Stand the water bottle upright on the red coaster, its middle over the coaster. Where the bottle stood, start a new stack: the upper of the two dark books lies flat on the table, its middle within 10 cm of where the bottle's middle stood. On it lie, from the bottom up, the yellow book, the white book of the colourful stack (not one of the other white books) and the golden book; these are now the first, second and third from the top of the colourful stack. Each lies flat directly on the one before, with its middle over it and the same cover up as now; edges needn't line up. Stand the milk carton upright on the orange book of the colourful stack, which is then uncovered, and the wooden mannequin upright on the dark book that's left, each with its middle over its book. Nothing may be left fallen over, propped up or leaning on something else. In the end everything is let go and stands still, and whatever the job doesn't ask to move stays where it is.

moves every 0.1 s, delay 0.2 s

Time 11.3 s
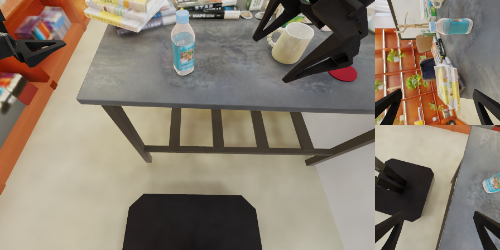C562 R533547307438577484474500597099e624537281 L442542329567534565476594476099e367535235

B518509499
B518509499
B519509499
B519508499
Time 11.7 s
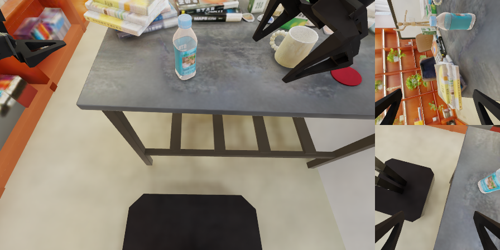C560 R531546310439577483473500596099e622536284 L439540330567534566476594476099e366534235

B519508500
B519508500
B518508499
B518508499
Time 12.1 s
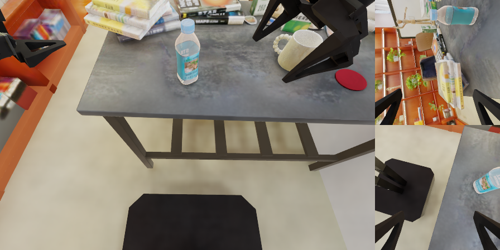C562 R539546310438577484475500597099e629536283 L447540332568534565475594476099e372534239

B518509499
B519509499
B519509499
B519508500
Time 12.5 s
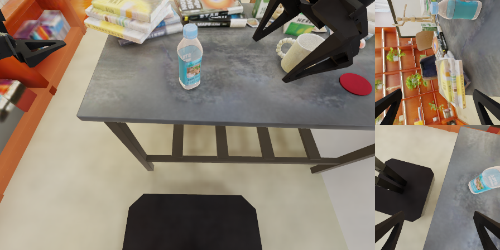C562 R537550309438577483474500597099e628540282 L446544330567534566476594476099e371538236

B519508500
B518508499
B518508499
B518508499
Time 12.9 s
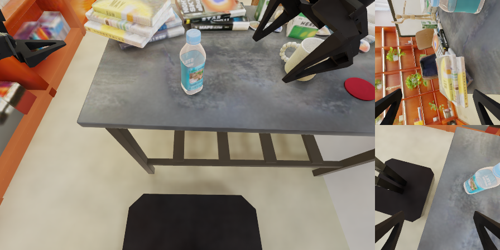C562 R534548307438577483474500596099e625538281 L443542328567534566476594476099e368536234

B519508499
B519509499
B519509499
B519509499
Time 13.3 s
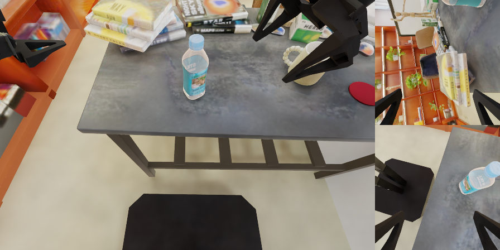C562 R535549308438577484475500597099e626539280 L444543330568534565475594476099e368537238

B518508500
B518508500
B518508499
B518508499
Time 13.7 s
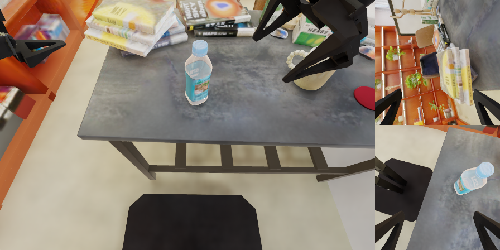C561 R534549307438577484475500597099e625539280 L443544329568534565475594476099e367537236

B519508499
B519509499
B519509499
B519509499
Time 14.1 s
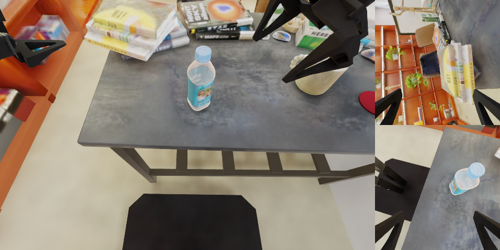C562 R533549308438577484474500597099e624539282 L441543330567534565476594476099e366537236

B519508500
B518508499
B518508499
B518508499
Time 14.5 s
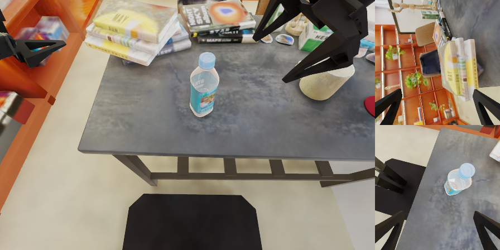C562 R535549310438577484474500597099e626539283 L444543331567534566476594476099e369537237

B518508499
B519508499
B519509500
B519509500
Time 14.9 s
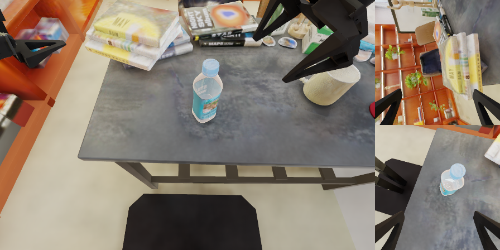C562 R532547308438577484474500597099e623537281 L441541329567534566476594476099e366535235

B519509499
B518508499
B514506500
B509505500
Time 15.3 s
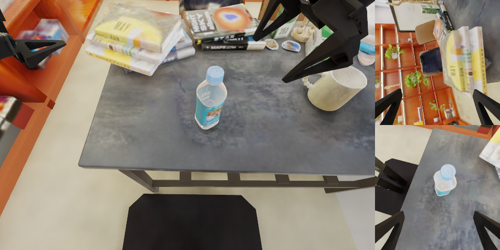C562 R533548309438577484475500597099e623538281 L442542332568534565475594476099e366536238

B505503500
hold
hold
hold
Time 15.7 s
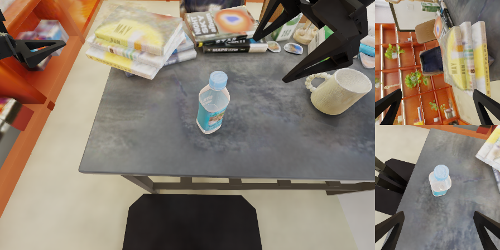C562 R532550308438577483474500596099e623540282 L441544329567534566476594476099e366538235

hold
R495509499
R489519498
R484524494
R482526493498499501500e496501504
R483525494e498495504
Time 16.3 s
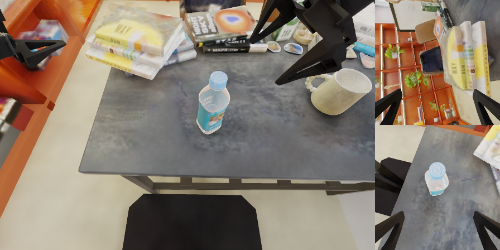C562 R530556309439578486476499597099e623542282 L441544329567534566476594476099e366538235

R489525494
R489516495
R486514493
R484513491e494502506
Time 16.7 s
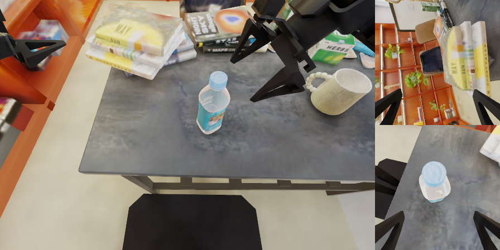C562 R525565309438578486477499597099e621544284 L441544329567534566476594476099e366538235

R485510491e495497507
R489509492
R487503495
R485503493
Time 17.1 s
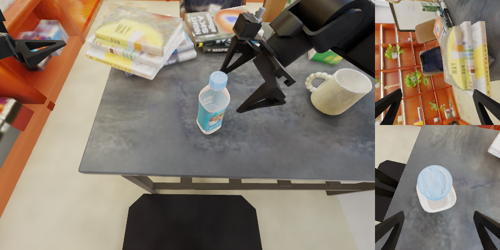C562 R520570307438577484477501597099e618546285 L441544329567534566476594476099e366538235

R487504493
R490504493
R493503494
R494504493e498499502
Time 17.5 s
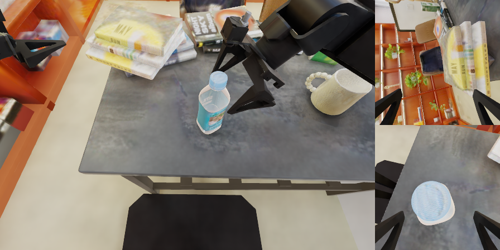C562 R516571307438577486477500597099e616547287 L441544329567534566476594476099e366538235

R492505493e497499503
R493504494
R492501495
R493501495
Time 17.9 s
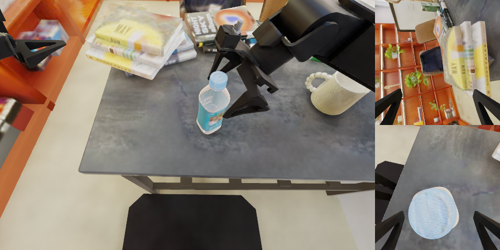C562 R514573305438577484477501597099e615547288 L441544329567534566476594476099e366538235

R496500495
R497499496
R498499497
R498500496
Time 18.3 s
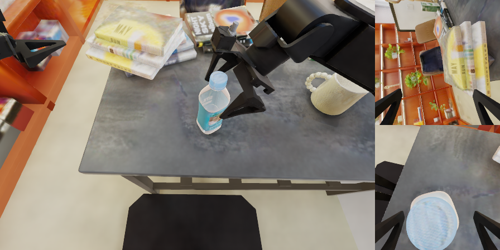C562 R513573305438577484476501597099e614547289 L441544329567534566476594476099e366538235

R498500496
R498499497
R498500499
R499500499
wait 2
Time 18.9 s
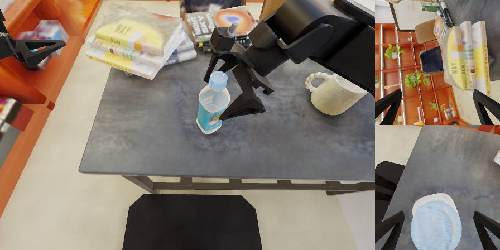C562 R512573304438577484475500597099e614547289 L441544329567534566476594476099e366538235

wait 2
R500500500499500501460
R500500500499500501460
R501500501500501500460
R501500502500501500460
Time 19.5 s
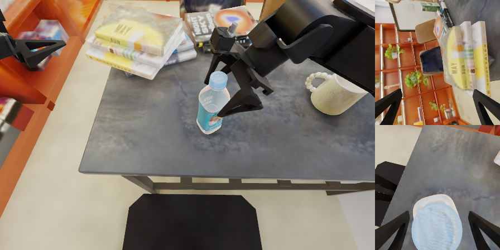C562 R512573304438577484475500597064e614547289 L441544329567534566476594476099e366538235

R501500501500500500460
R501500501500500500460
R500500501500501500460
hold
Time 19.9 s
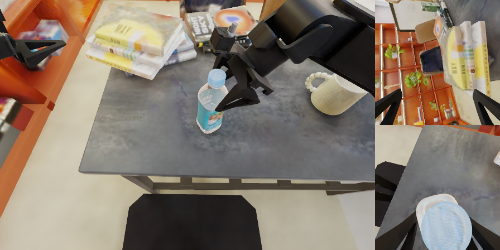C562 R512573304438577484475500597059e614547289 L441544329567534566476594476099e366538235

hold
R501484500
R501469500
R513467498502501501490
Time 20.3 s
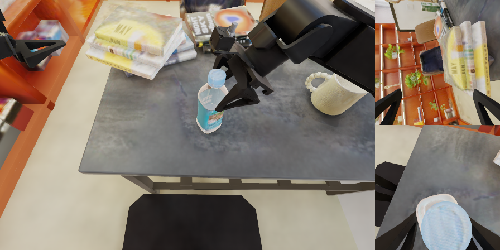C562 R512573304438577483476503597058e615546288 L441544329567534566476594476099e366538235

R527474498503503501490
R526488499502504500490
R525496498502504500490
R527498494501503501490e524489476
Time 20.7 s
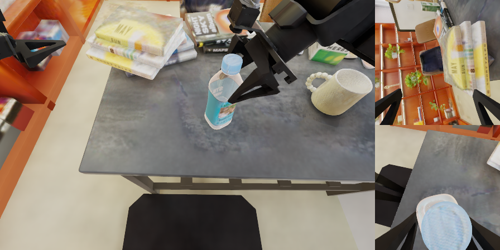C562 R520564304438577486480502598058e621540284 L441544329567534566476594476099e366538235

R537501494500505500490e529487467
R540504496500507498490
R535504493499508500490
R534503493500508501490
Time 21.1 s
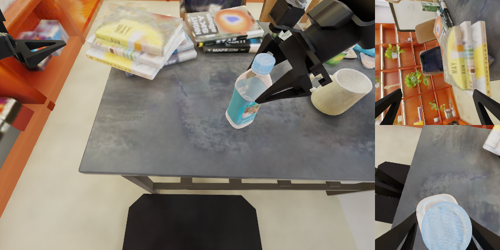C562 R533564302437577491486500599058e630536273 L441544329567534566476594476099e366538235

R537502495501509500490
R537502496501511499490
R536502496500511499490
R537502495500512500490
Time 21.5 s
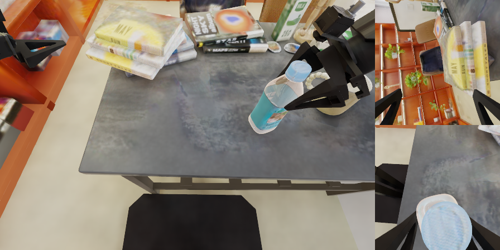C562 R545565300435576497497501600058e638532260 L441544329567534566476594476099e366538235

R537502496501513500490
R537502496500513498490
R536501496500513499490
R535500497501514499490
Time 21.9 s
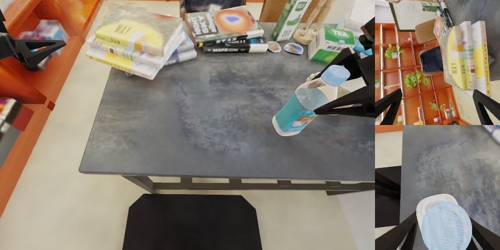C562 R559566299436576508514501599058e644524243 L441544329567534566476594476099e366538235

R534501497500513498490
R533500496500512499490
R535502497500514499490
R536504497499514498490
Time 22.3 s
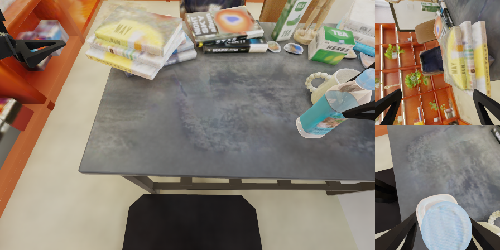C562 R573565298437575521533501594058e646512228 L441544329567534566476594476099e366538235

R535504496498513498490
R537505499498514499490
R538505499499514498490
R540504500499515498490e493475485
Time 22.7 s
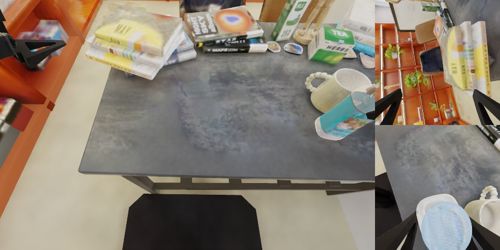C562 R584565296442575530547501588058e645503219 L441544329567534566476594476099e366538235

R539503500499515499490e492476488
R538503501498514498490
R538500504500514498490
R539501505500514500490
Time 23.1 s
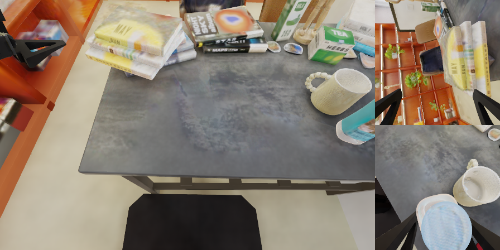C562 R598567296449577540563502577058e642495213 L441544329567534566476594476099e366538235

R540501504499514499490
R542500507500515499490
R541500507500514500490
R542501507499514499490
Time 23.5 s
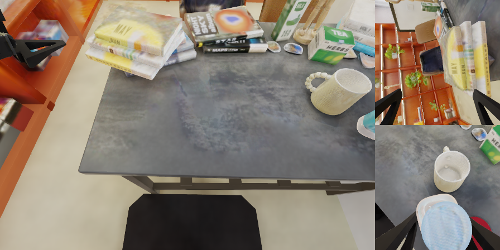C562 R613567299458576550577501563058e641491211 L441544329567534566476594476099e366538235

R543501509499515499490
R540501508499513499490
R533501506499510499490
R526503506500509499490
